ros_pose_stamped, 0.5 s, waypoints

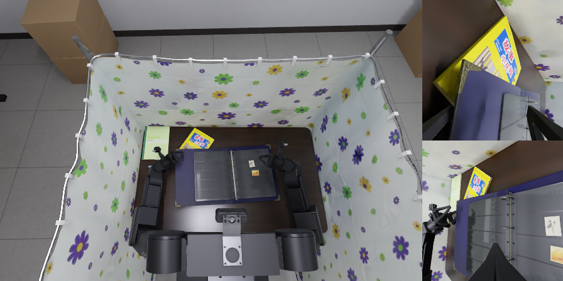R 411 -188 180, 47 69 -55, 6 -65 -76, 0. L 472 242 59, 63 -60 -49, 15 -53 83, 71. Camera 26 51 1289, 40 1 -92, -1 -100 -1
right_pose: {position: {x: 0.4111, y: -0.1878, z: 0.1800}, orientation: {x: -0.878, y: 0.076, z: -0.234, w: 0.411}}
right_gripper: {position: 0.0000}
left_pose: {position: {x: 0.4724, y: 0.2418, z: 0.0589}, orientation: {x: 0.835, y: 0.223, z: 0.263, w: 0.429}}
left_gripper: {position: 0.0713}

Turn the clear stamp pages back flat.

right_pose: {position: {x: 0.4111, y: -0.1880, z: 0.1802}, orientation: {x: -0.877, y: 0.077, z: -0.234, w: 0.413}}
left_pose: {position: {x: 0.4729, y: 0.2372, z: 0.0783}, orientation: {x: 0.834, y: 0.218, z: 0.260, w: 0.435}}
